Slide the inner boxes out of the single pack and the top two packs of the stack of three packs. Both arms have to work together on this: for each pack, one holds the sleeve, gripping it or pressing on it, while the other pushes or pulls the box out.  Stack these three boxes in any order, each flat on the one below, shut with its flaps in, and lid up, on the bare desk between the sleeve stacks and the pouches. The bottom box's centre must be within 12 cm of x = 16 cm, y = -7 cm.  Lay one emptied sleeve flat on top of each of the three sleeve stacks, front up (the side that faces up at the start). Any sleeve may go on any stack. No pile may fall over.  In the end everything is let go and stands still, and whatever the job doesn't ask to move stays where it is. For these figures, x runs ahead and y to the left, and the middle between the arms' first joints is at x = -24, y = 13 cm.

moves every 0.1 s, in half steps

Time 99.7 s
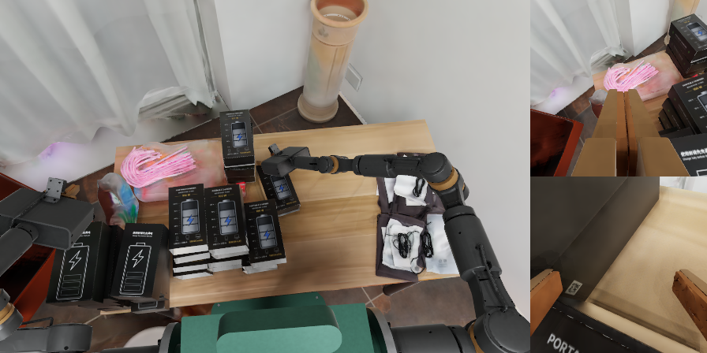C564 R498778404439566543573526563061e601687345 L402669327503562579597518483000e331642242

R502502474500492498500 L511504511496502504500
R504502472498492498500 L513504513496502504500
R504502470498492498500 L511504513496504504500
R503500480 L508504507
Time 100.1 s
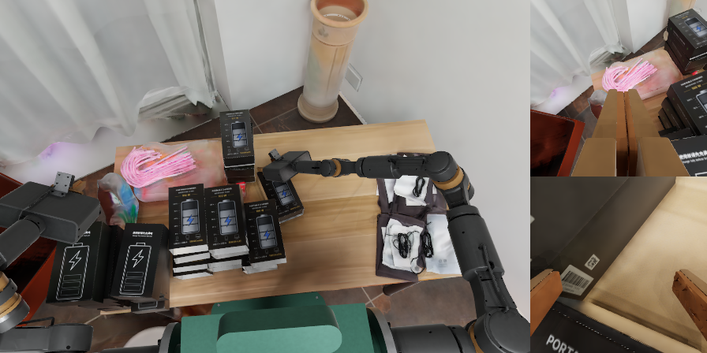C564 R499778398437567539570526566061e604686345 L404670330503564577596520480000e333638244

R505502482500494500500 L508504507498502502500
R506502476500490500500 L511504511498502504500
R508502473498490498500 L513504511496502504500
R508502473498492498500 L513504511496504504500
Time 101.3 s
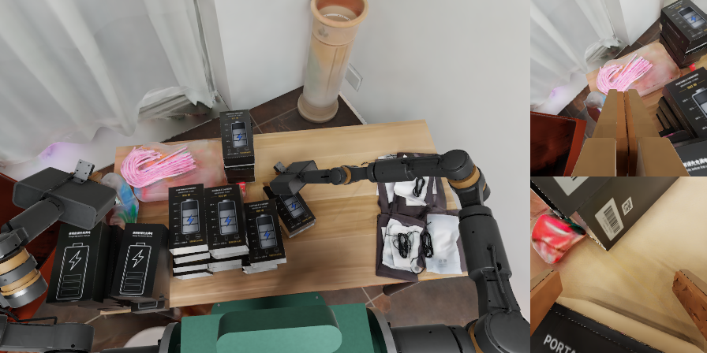C564 R504778384435570530563527573061e612683345 L411672336503569572593523473000e340630250

R518500477 L511504513496502504500
R518500477 L511504511496504504500
R518502477498500498500 L513504511496504504500
R516502477 L513504513496504504500
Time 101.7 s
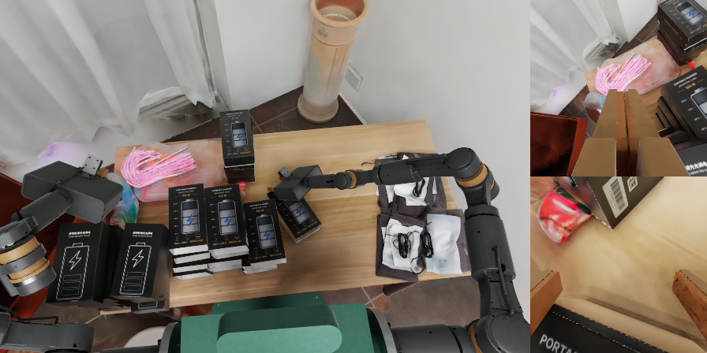C564 R508778379436571529563527573061e614680344 L414672339503571570592525470000e344627253

R516500477 L511504513
R518500477498500498500 L511504511496502504500
R520500479 L513504511496504504500
R519500481498504498500 L513504513496504504500
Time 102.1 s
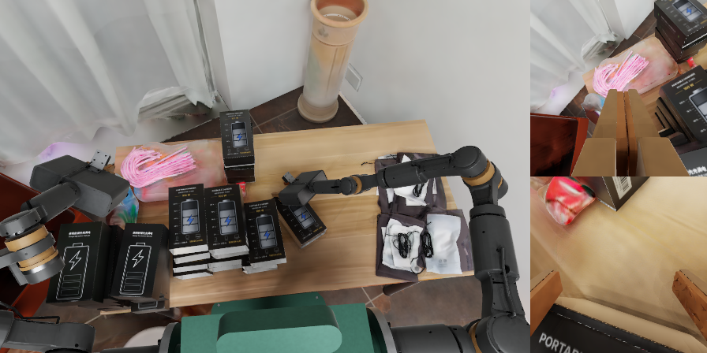C564 R511778375437572529564527572061e616677344 L416673341503573568591526467000e347624256

R519502481498506498500 L511504511496502504500
R520502479500506498500 L513504511496502504500
R513500487 L508504507
R513500487498504498500 L507504509498502502500
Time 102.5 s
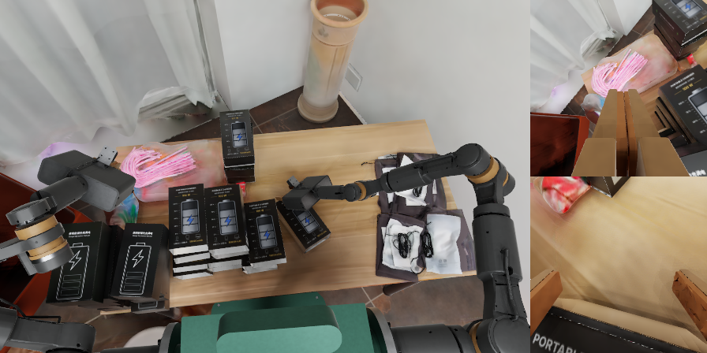C564 R515779372439573532567526569060e615673343 L419674343503575566590527465000e350622258

R519500485498508498500 L511504511498504502500
R521500482498508498500 L511504511496504504500
R520500479498508498500 L513504511496504504500
R513502487 L509502509
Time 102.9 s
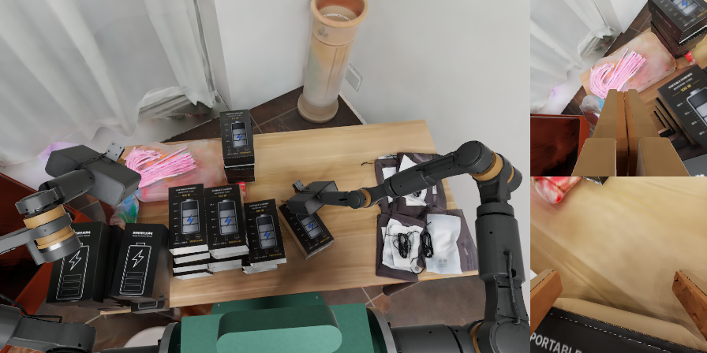C564 R519779368442574534572526565060e614668342 L421674346503577564588528462000e353621261

R513502487498506500500 L507502509498502502500
R519500483498512500500 L511504511496502504500
R522500480498512498500 L513504511496502504500
R521500482498510498500 L513504511496504504500
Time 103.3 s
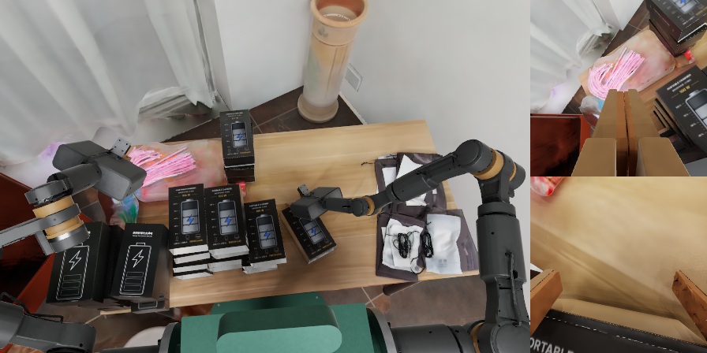C564 R524779365446575538577526558060e613666342 L423675348502579562587529460000e356619264

R515500485500506500500 L509504509
R513500485500508500500 L509504509498502502500
R517500483498512498500 L511504511498504504500
R520500479498512498500 L511504513496504504500
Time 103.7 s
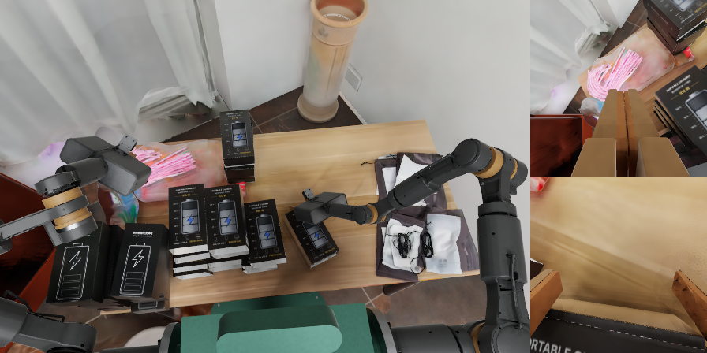C564 R528779362450576542582526552060e611663341 L425676350502580560585530457000e359618267

R520500479498514498500 L511504511
R515500483498512498500 L511504509498502502500
R513500483498510500500 L511504509496504504500
R518500479498512500500 L511504511496504504500
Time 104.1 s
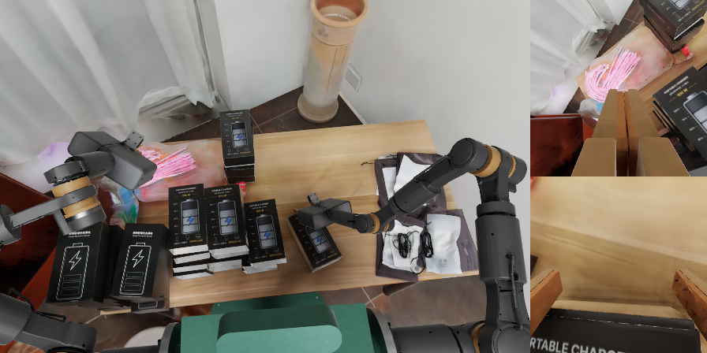C564 R532779358455577546587526542060e608662341 L428677352502582558584530455000e362617270

R518500477498514498500 L513504513496502504500
R516502477498514498500 L513502513496502504500
R513500481498510500500 L511502511
R504492496498504500485 L511504509498504502500
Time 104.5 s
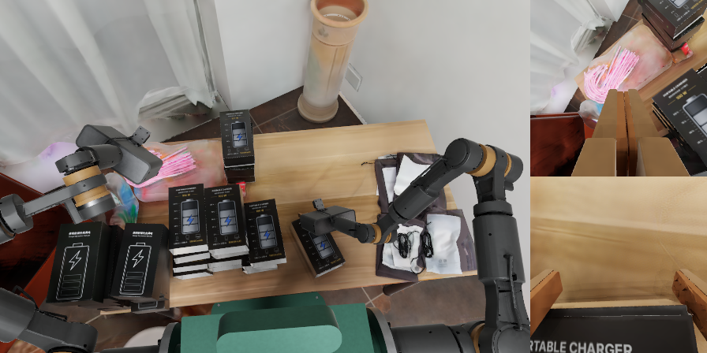C564 R535779354460578548591525534056e606661340 L430677355501583556583531453000e366616273

R499482512500500500485 L511504509496504504500
R497474510502500500493 L511504511496502504500
R498472504 L513504513496504504500
R498472502 L513504511496504504500
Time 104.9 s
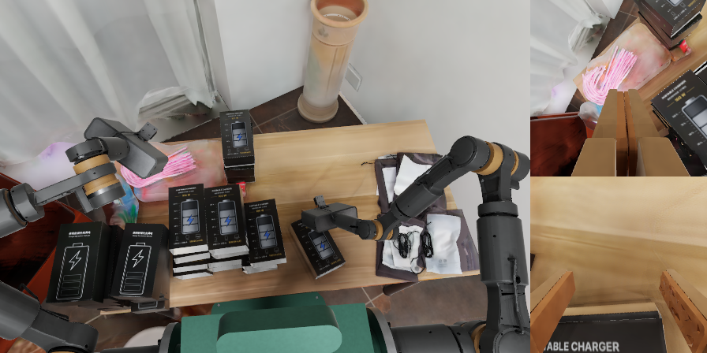C564 R536775356461578548591524534046e606656339 L433678357500585553580531450000e370616276

R498474504 L511504511
R498476502 L509504511498502502500
R499446492 L506480504
R501416482 L502456500
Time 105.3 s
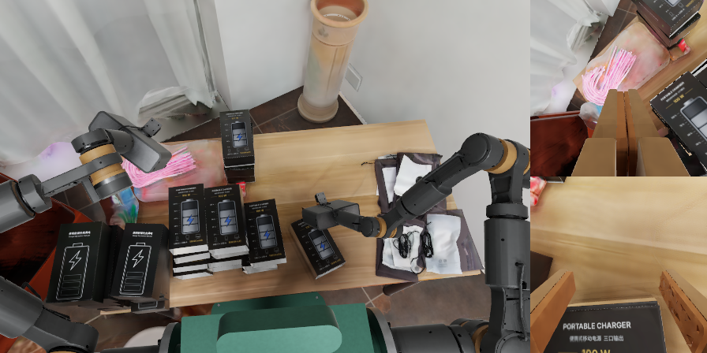C564 R536766354461579548591524534046e607648336 L434676359500586551580531448000e372615278

R501444492 L502472500
R498484502 L502494500
hold
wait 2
R500502496e504504502
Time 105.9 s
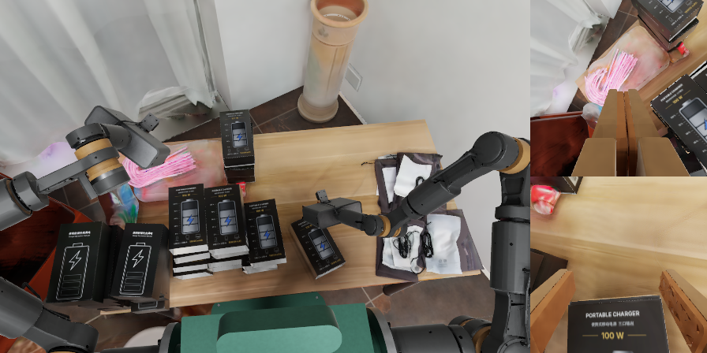C564 R535761354461578548591525534046e608643333 L435673359500585552580531448000e373615277

R505508490502500504500e508514507
R509512483501502508500e509524511
R514516473501504512500e513534515
R511514463503504518500e515544519
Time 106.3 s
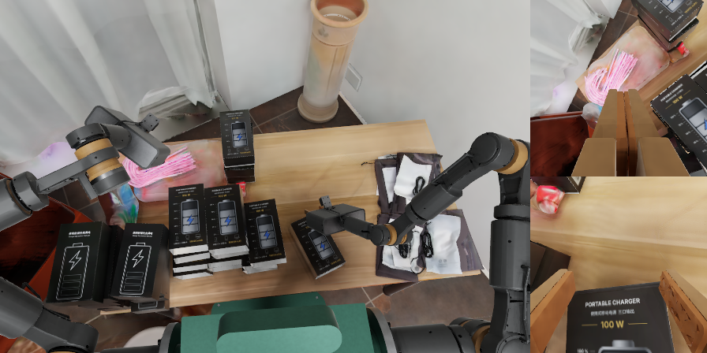C564 R537763349455573551589531533046e611648335 L435673359500585552580531448000e373615277

R508510450500506522500e516552521
R503502438496506530500e520558522
R497490432491506535500e523560518
R495476427489508539500e521562516
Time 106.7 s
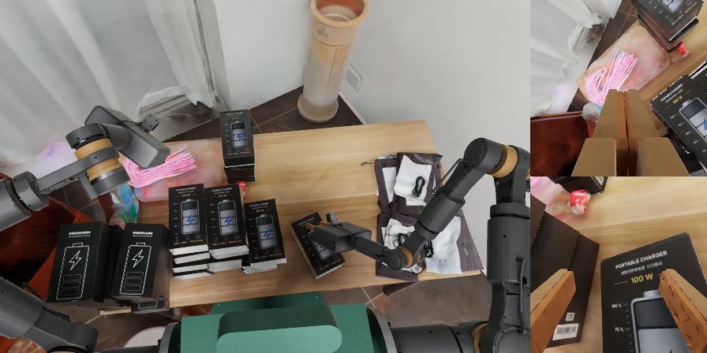C564 R537761336441562552580554528046e615660339 L435673359500585552580531448000e373615277

R493464429487512545500e521564516
R495456433482512547500e521562512
R499448440481512545500e522554506
R504448452481512539500e520546503
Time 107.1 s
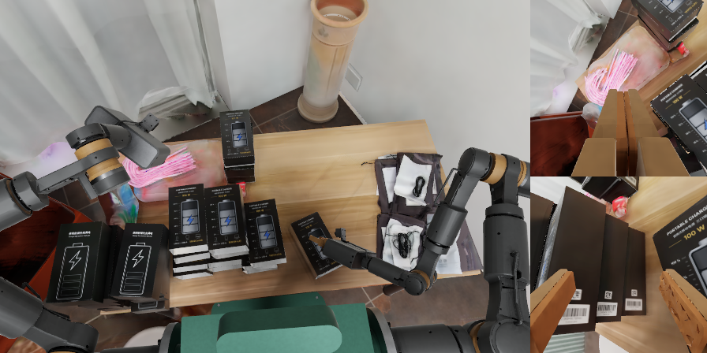C564 R536749323427544551558581513046e619673342 L435673359500585552580531448000e373615277

R505454464481512533500e516538501
R506464478486510525500e512528501
R503480488491504515500e508516501
R500494496498502506500e502506500
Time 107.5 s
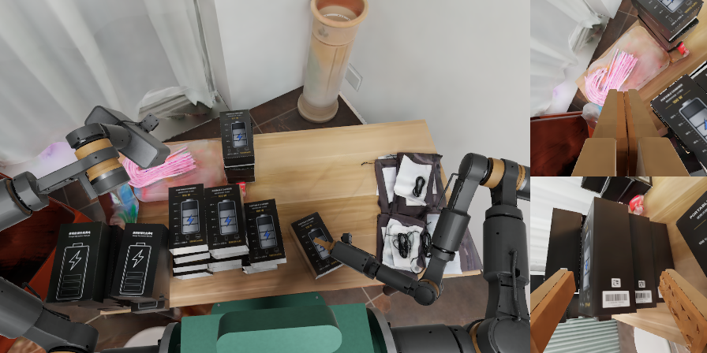C564 R537742319423536553544590502046e621678342 L435673359500585552580531448000e373615277

hold
hold
hold
hold
R502506500500500504500e506510500
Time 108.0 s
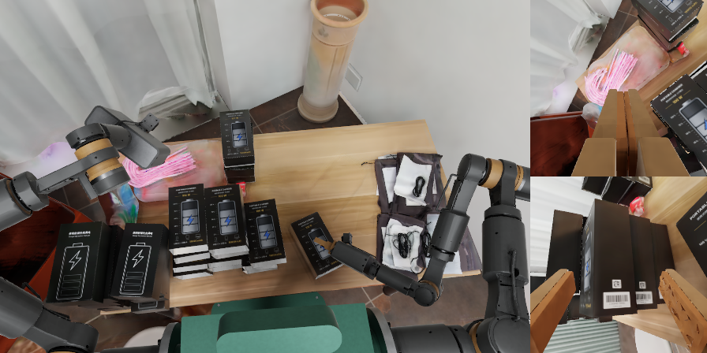C564 R537743319423536553543590502046e622681342 L435673359500585552580531448000e373615277

R510524505499502514500e516544499
R520546503498504524500e526584496
R533564488496502532500e535616487
R547574467493500536500e542630475
